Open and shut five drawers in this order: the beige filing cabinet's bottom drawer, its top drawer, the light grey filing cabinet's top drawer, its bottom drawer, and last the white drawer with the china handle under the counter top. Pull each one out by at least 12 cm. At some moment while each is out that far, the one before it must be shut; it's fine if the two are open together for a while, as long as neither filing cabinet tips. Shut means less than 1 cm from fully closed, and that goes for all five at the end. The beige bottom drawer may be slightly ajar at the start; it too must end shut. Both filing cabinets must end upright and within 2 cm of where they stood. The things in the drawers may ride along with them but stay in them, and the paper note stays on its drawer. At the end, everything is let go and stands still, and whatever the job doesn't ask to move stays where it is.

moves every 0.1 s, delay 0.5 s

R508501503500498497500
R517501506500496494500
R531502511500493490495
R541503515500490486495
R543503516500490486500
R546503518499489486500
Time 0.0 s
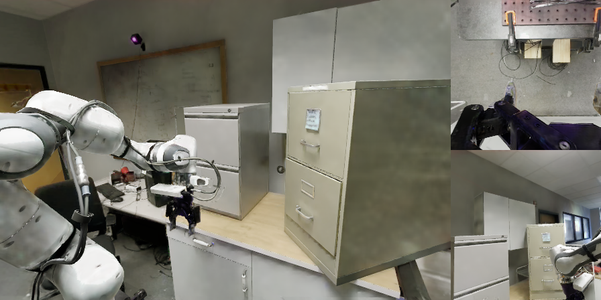C514 R455620421493596471417510554088e397517346

R549502518499489485500
R548501518499490485500
R550501519499490485494
R551500520499490484494
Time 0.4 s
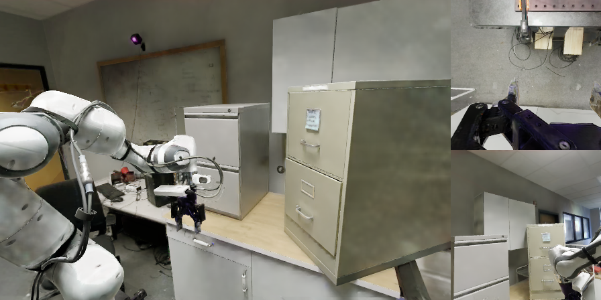C514 R464621424506596473414519548083e398516348

R549500520500491485500
R549500521500491485500
R550501521500491484500
R549500520500491485500
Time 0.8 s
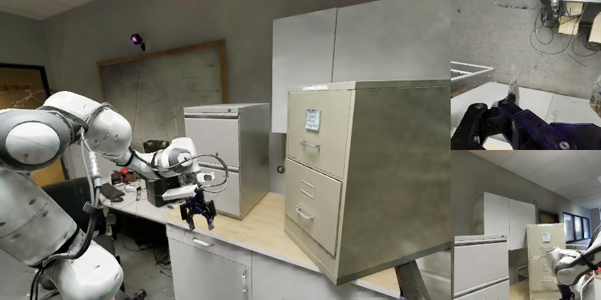C514 R477623429523594475413532538081e401516352

R549501521500491485494
R551501522500491484494
R549501522500491485500
R549502523501491485500
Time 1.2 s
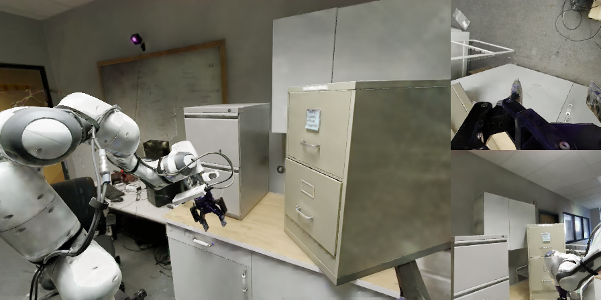C514 R490623434540589478416545529077e404515357

R550502524501490485500
R548502523501491486500
R549503524501490486494
R551502525501490485494
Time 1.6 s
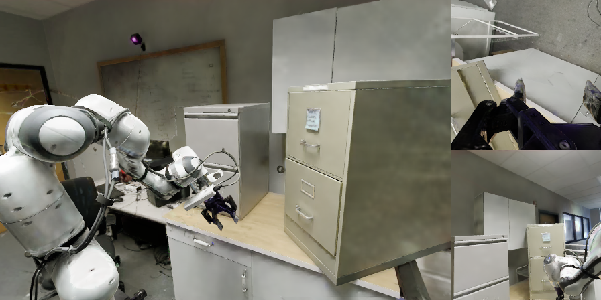C514 R503624439556581483421558520070e408515363

R549502524502490486500
R550503525502490486500
R551504525502490486500
R550504524502490486500
